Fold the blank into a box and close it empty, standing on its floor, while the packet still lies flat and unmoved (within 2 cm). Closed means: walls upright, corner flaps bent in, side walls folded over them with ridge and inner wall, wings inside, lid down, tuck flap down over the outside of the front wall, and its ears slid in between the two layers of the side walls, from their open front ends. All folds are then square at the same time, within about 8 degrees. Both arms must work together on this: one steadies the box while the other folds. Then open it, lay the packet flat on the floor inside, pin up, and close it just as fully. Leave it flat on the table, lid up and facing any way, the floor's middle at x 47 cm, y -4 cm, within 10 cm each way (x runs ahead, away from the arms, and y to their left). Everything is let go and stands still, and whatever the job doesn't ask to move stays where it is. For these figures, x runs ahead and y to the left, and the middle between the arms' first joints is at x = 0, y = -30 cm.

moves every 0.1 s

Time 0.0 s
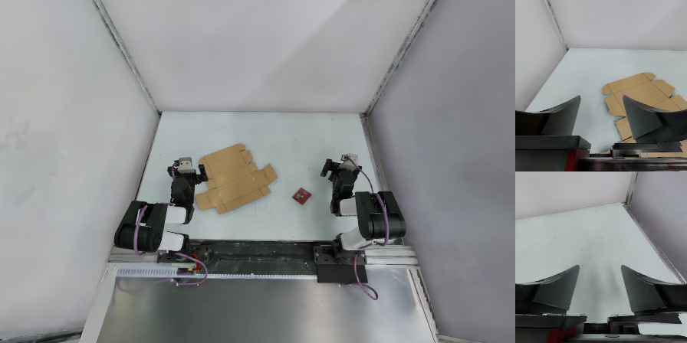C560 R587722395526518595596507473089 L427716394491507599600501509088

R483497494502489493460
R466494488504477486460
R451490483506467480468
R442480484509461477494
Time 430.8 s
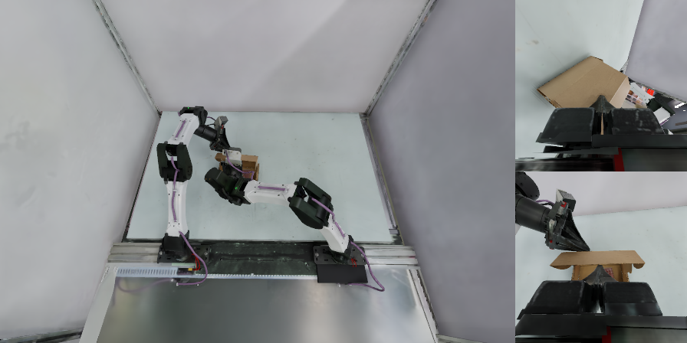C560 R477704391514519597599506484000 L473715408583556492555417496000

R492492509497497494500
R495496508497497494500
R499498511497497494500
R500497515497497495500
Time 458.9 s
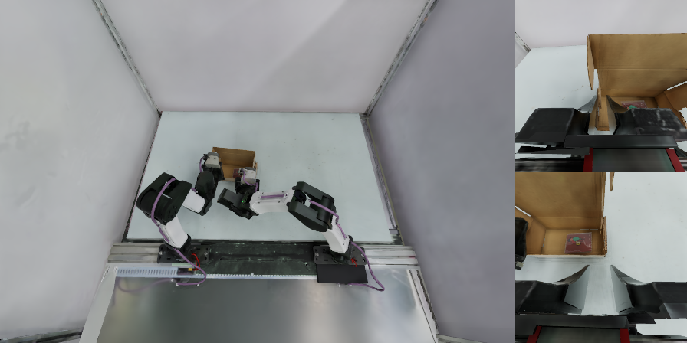C560 R490731376516540590598501482045 L455723402510511599599501490020

L499498500
hold
hold
hold
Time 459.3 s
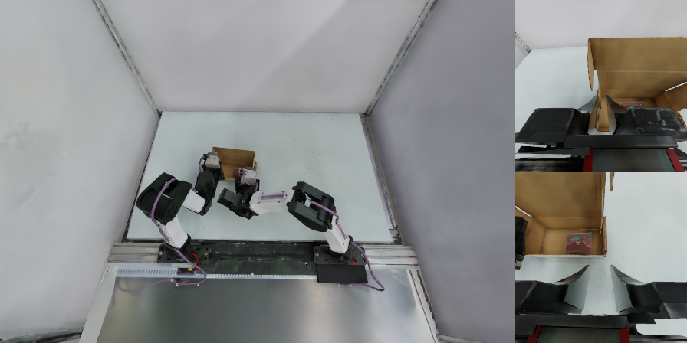C560 R490731376516540590598501482045 L455722402510510599599501490020

hold
L497500488499499500500
L494500478499497500500
L500517461491503503500
L508537449482510506500
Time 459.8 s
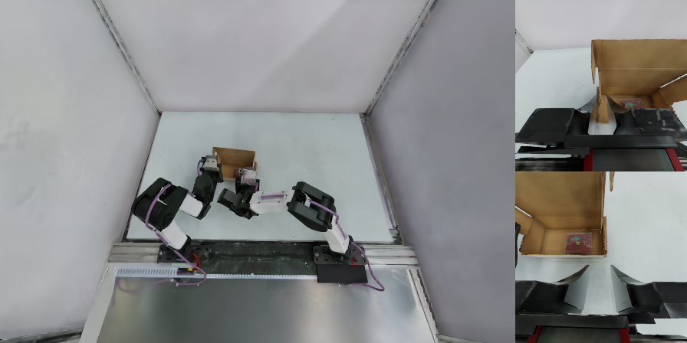C560 R490731376516540590598501482045 L455721397512509599599501488020

R500499501501500499500 L498537455473515501481
R500497502 L485530464467517496481
R478503512504499499500 L474519469463517490489
R455508521507499499500 L472520466458518487500
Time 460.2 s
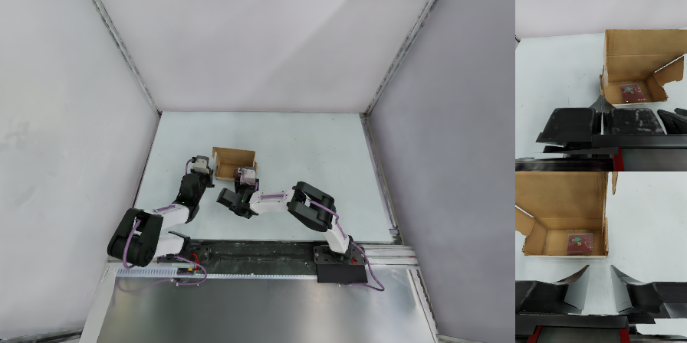C560 R487729378515539591599502483045 L447719390522524595598494479000

R459512523506499499500 L487516474445525480500
R481523519503501496500 L497511479434529473500
R505524509500501493500 L491490521441526474500
R506515506501501495500 L480473554451522476500
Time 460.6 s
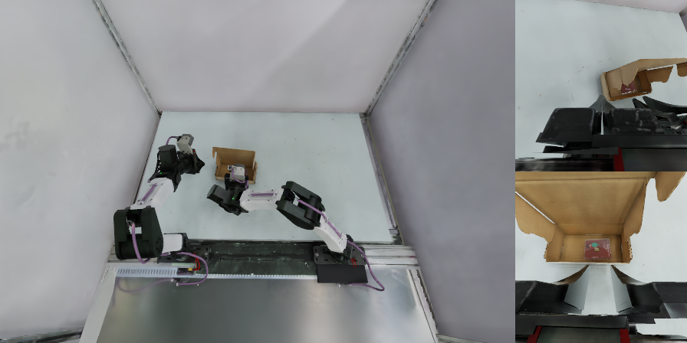C560 R478731382513537592599504484045 L440714396539549578592472472000

R505513505501501497500 L485480541464516481500
R505513504501502497500 L497496510475512487500
R506514503500502496500 L515517468480510490500
R507515503500502496500 L520517465484508492500
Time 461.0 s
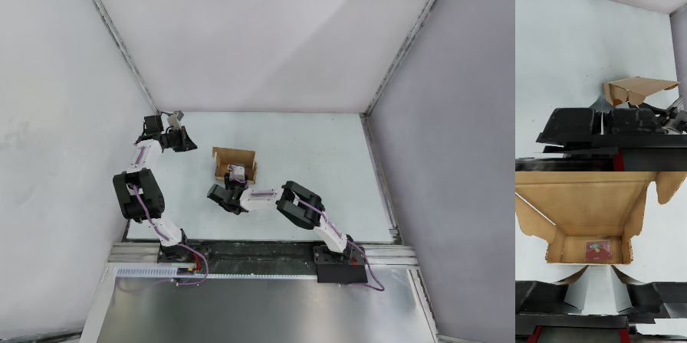C560 R478731382513536592599504484045 L433707411552559561585454472000

R506514503500502496500 L515511477489505494500
R505511502500501497500 L512509482492504496500
R503506501 L511508484493504496500
L509507486494503497500
